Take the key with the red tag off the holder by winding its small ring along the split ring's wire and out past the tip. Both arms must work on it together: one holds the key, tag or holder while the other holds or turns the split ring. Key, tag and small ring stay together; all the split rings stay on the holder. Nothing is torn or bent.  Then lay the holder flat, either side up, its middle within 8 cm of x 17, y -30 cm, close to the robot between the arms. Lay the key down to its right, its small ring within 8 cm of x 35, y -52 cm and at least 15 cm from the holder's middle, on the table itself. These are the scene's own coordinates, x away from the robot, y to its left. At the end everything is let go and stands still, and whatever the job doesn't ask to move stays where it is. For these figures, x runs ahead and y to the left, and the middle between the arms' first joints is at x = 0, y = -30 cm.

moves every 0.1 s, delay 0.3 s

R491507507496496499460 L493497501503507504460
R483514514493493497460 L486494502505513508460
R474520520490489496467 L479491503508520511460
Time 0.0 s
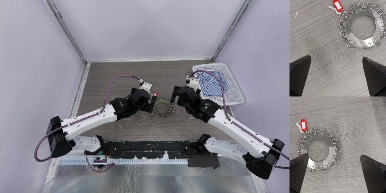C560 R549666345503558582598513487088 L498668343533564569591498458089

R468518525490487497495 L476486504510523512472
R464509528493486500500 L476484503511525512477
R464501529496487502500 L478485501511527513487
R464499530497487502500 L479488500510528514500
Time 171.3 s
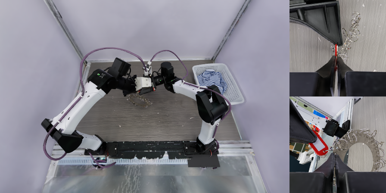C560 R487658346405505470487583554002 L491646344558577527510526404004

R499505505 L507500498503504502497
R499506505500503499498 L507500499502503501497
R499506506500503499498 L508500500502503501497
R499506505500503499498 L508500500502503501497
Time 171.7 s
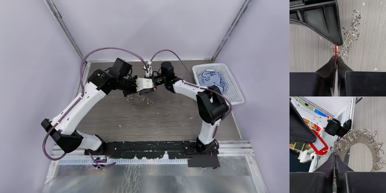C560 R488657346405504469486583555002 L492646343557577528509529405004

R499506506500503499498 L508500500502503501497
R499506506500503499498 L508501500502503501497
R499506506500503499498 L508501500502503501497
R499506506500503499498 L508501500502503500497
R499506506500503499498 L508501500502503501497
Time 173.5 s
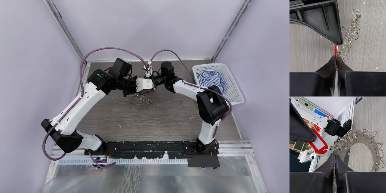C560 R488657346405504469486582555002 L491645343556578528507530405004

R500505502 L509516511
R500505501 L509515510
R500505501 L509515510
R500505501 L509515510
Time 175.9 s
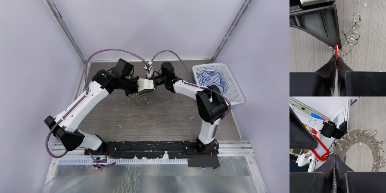C560 R488660348404506473490583555002 L494649345558577526505529404004

R500497498 L499500502
R500497499 L499500502
R500497499 L499500502
R499497499 L499500502
R499497499 L499500502
R500497499 L499500502
R500497499 L499500502
R500497499 L499500502
R499497499 L499500502
R499497499
R500497499 L499498499
R500498499 L500496496
R500497499 L500493494
R500498499 L500490491
R500498499 L501488489
L501486487
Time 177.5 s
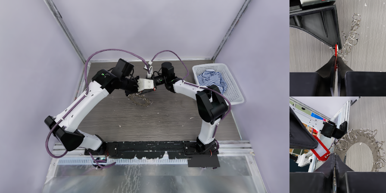C560 R488659349404506473490583555002 L494649346558577527505529405004

L500487489
R498501501 L499488491
R498502503 L499490492
R498503503 L499490492
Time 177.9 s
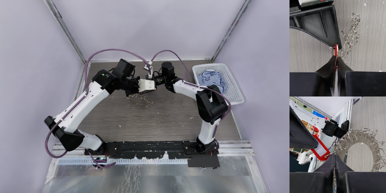C560 R488659348404505471487583555002 L494649345557578527504530405004

R498503503 L499491493
R499503503 L499491493
R499503505499503498498 L500492494
R500504505499503498498 L500493495
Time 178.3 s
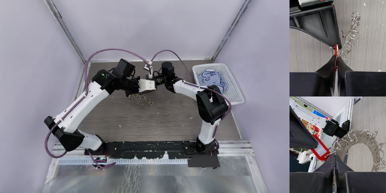C560 R488658347405504470487582555002 L494648344556578527504530405004

R500505506499503498498 L500494496
R499505506500503499498 L500494496
R499505506 L500495496
R499505506 L500495497
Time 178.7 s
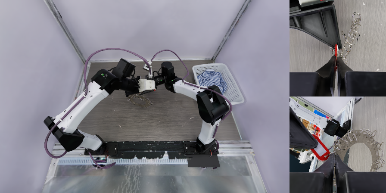C560 R488657346405505470487583554002 L494647343556578527505530405004

R499505506 L501495497
R499505506 L501496497
R499504505 L502496497
R499504505 L502496498
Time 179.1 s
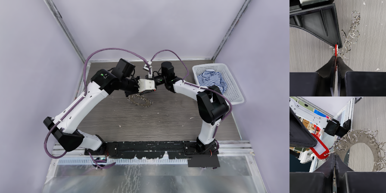C560 R488657346405505469487583554002 L494647343555578528506530405004

R499504505 L503497498
R499505505 L503497498
R499505505 L503497499
R499505506 L503498499
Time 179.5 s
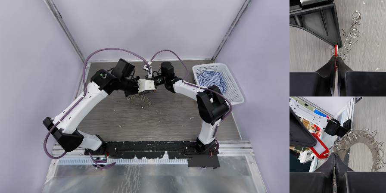C560 R488657346405505469487583554002 L493647343555579528506530405004

R499505506 L503498499
R499506506 L503499499
R499506506 L503499499
R499506506 L503499499
R499506506 L503499499
R499506505 L502499499
R499506506 L502499499
R499506505 L502499499
R499506505 L502499499
R499506506 L499498500
R499506506 L496498501
R499506505 L493497501
R499507505 L491497501
R500507505 L492498501
R500507505 L491498501
R500507506 L490499502
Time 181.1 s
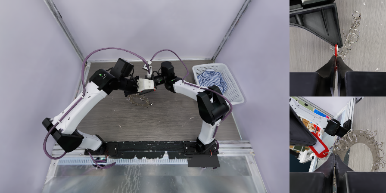C560 R488657346405505469486583555002 L493646343556578528506530405004

R500508506499503499498 L488499503
R500508506499503499498 L486499503
R500509506499503499498 L485499503
R500509505498502498498 L485500502501499503497
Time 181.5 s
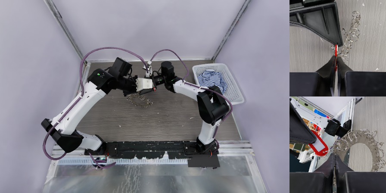C560 R488656346405505469486582555002 L492645343558577527506529405004

R500509505498502498498 L486500502501499504497
R501510505498502498498 L487501502501499504497
R502511505497503497498 L487502502501499504497
R502512505496503497498 L488503502501499504497
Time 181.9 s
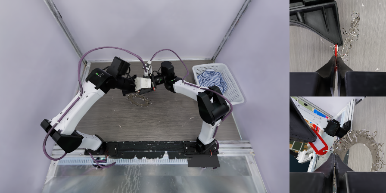C560 R487656346405504469486581556002 L491644343559576526505529404004

R502513505495503497498 L488504502500498504497
R502513505495502497498 L489504502500498504497
R502512504495502497498 L490504501500498503497
R503512504495502497498 L492504501500499503497
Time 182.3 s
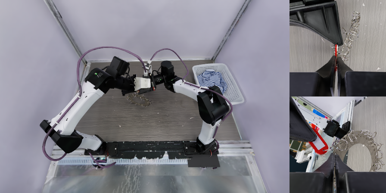C560 R487655346405504469485580558002 L491644343559576527505530405004

R503512503495502497498 L493504500500499503497
R503512503495501497498 L494504500499499503497
R503512502495501497498 L495504499499498503497
R503511502495501497498 L495504499499498502497
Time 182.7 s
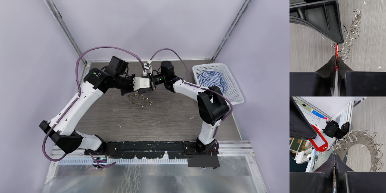C560 R487655346405504470486580558002 L490643344559576527504531405004

R503511502496501498498 L496504499499498502497
R504511503496501498498 L496504500499498502497
R504511503496501498498 L496503500
R504511503496501498498 L497503500
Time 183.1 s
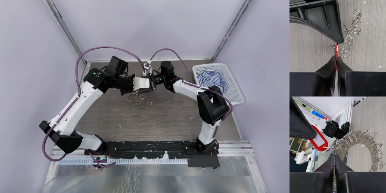C560 R487655346405505471486580558002 L489643344559576527504531405004

R504511503496501498498 L497503500
R504511503496501498498 L497503501
R504511503496501498498 L498503501
R504511503496501498498 L498503501
R504511503496501498498 L498503500
R504511503496500498498 L499503500
R505511502496500498498 L499502500
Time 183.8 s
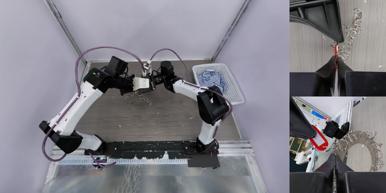C560 R486656346404505471486580558002 L489644344558576528504531405004

R505511502496500498498 L499502500
R505511502496500498498 L499502500
R505511502496500498498 L500502500
R505511502496500498498 L500502500
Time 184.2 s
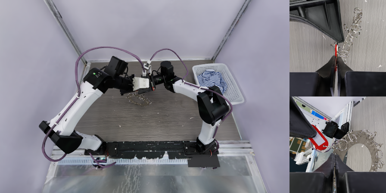C560 R486656346404505471487580558002 L489644344558577528505531405004

R505511502496500498498 L500502500
R505510502496500498498 L500502500
R505510502496500498498
R505510502496500498498
R504510502496500498498
R504509502497500499498
R504509503497500499498
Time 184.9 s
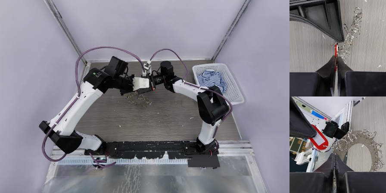C560 R486656346404505471487581557002 L489644344558577528505531405004

R504509503497500499498
R504509502497500499498
R504509502497500499498
R504509502497500499498
R504509502497500499498
R504509502497500499498
R504509502497500499498 L499501499498498500497
R504509502497500499498 L498501499497495500497
R504509502497500499498 L497501498496492500497
R504509503497500499498 L496502498495490501497
R504509503497500499498 L495502497494489501497
R504508502497500499498 L495503496493488501497
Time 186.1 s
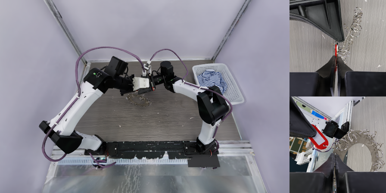C560 R486656346404505471487581557002 L488644344557577528507530405004

R505508502497500499498 L496502496495491501497
R505507503 L497502496496494502497
R505507503 L497502496497497502497
R505507503 L497501496498498502497
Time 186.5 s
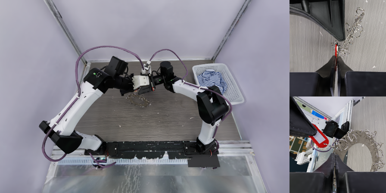C560 R486656346404505471487581557002 L488644345556577530515527405004

R505507503 L497502496498498503497
R505507503 L498501496498499503497
R505507503 L498501496498499503497
R505507503 L498501496498499502497
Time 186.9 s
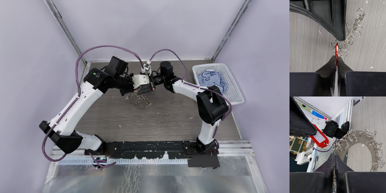C560 R486656346405505471487581557002 L487644345555577531519525405004

R505507503 L498501496498499502497
R505507503 L498501496498499502497
R505507503 L498501496498499502497
R505507503 L498501496498499502497
R505507503 L498501496498499502497
R505507503 L497502495496497502497
R505507503 L496502495495495502497
R505507503 L495502495494492501497
R505507503 L494503495493491501497
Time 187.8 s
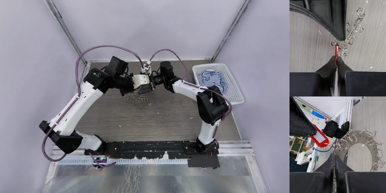C560 R486656346405505471487581557002 L487644345555578532520525405004

R505507503 L493503495492490501497
R506507503 L492504495492490501497
R506507503 L493504495493492501497
R506507504 L493504495494494502497
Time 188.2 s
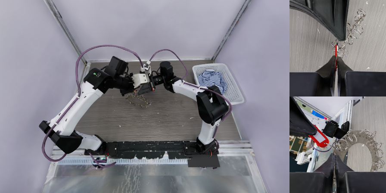C560 R486657346405505471487581557002 L487644345554578532524523406004

R506507504 L493504495495495502497
R506507504 L493504495495496503497
R506506503 L493504495495497503497
R506507504 L493503495495498503497
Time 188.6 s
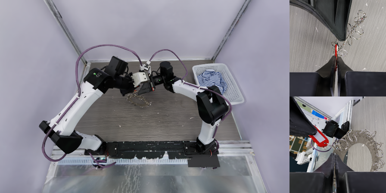C560 R486657346405505471487581557002 L487644345553578533530520407004

R506507504 L493503495496498503497
R506507504 L493504495496498503497
R506507504 L493504495496498503497
R506506504 L493503495496498503497
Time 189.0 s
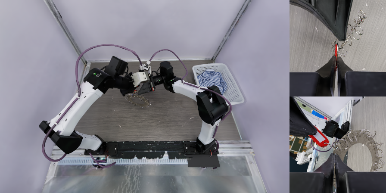C560 R486657346405505471487581557002 L487644345553578534531519407004

R506506504 L493503495496498503497
R506506504 L493503495496498503497
R506507504 L493504495496498503497
R506506504 L492504494494496503497
R506506504 L491504493493493502497
R506506503 L491504492492491502497
R506506504 L490505492491489502497
R506506504 L490505491490489502497
R506506504 L490506490490488502497
R506506504 L490505490491491502497
R506506504 L490505490492493503497
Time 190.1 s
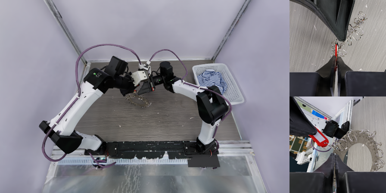C560 R486657346405505470487581557002 L487644346553578534536517408004

R507506504 L491505490493496503497
R507506504 L491505490493497504497
R507506505 L491505490494497504497
R507506504 L491505490494498504497
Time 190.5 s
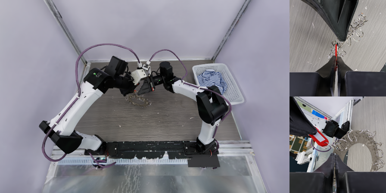C560 R486657346405505470487582556002 L486644346552578536542513410004

R507506504 L491505490494498504497
R507506505 L491505490494498504497
R507506505 L491505490494498504497
R507506505 L491505490494498504497
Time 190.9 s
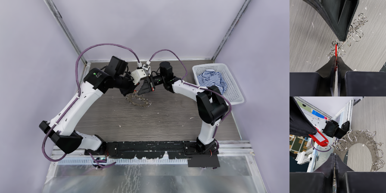C560 R486657346405505470487582556002 L486644346551578536544512411004

R507506504 L491505490494498504497
R507506504 L491505490494498504497
R507506504 L491505490494499504497
R507506505 L490505490493497503497
R507506505 L489505489492495502497
R507506504 L488505489491493501497
R507506505 L487505487490492501497
R507506505 L488505487490493501497
R507506505 L489505486491495502497
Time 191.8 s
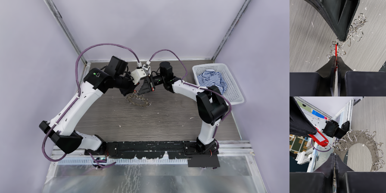C560 R486657346405505470487582556002 L486644346551578536545511412004

R507506505 L490505486492497503497
R507506505 L490505486493498503497
R507506505 L489505487493499503497
R507506505 L489505487493499503497
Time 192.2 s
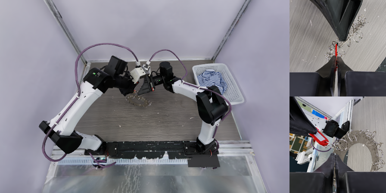C560 R486657346405505470487582556002 L486645346551578536549508413004

R507506505 L489505487493499503497
R507506505 L490505487493499503497
R507506505 L490505486493499503497
R507506505 L490505486493499503497
R507506505 L490505486494499503497
R507505504 L492503490495500502497
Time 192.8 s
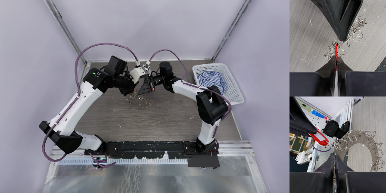C560 R486657346405505470487582556002 L485645346551578537550508414004

R507505504 L494502491496500502497
R507505503 L494502491496500502497
R507505503 L495502491497500502497
R507505504 L495502492497500502497
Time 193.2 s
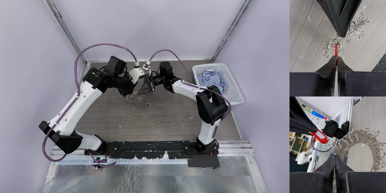C560 R486657346405506471487582556002 L484645346549580535551506414004

R507505504 L495502492497500502497
R507505503 L495502492497500502497
R507505503 L495501492497500502497
R507505503 L495501492497500502497
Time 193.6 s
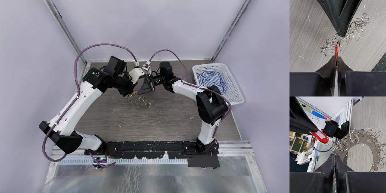C560 R486657346405506471487582556002 L484646345549580535552506414004

R507505503 L495501492497500502497
R507505504 L495501492497500502497
R507505503 L495502492497500502497
R507505503 L495501492497500502497
R507505503 L496502492493494499497
R507505504 L496502492489488496497
R507505504 L497503492485482494497
R506505504 L499504492483479493497
R506505504 L501505491482478492497
R506505504 L502506491481477491497
R506505504 L502506492481477491497
